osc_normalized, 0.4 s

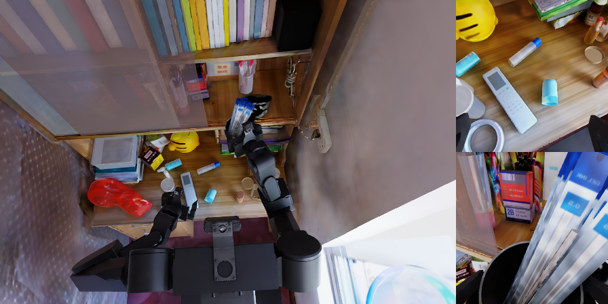R 441 -65 548, 89 39 -23, 40 -92 -1, 79. L 294 159 253, 70 -32 -64, -43 -91 -1, 99. Camera -47 -24 1391, 43 -1 -90, -6 -100 -2

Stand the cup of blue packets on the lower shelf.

[0.048, 0.013, 0.016, 0.000, 0.000, 0.000, -0.43, 0.000, 0.000, 0.000, 0.000, 0.000, 0.000, -1.00]
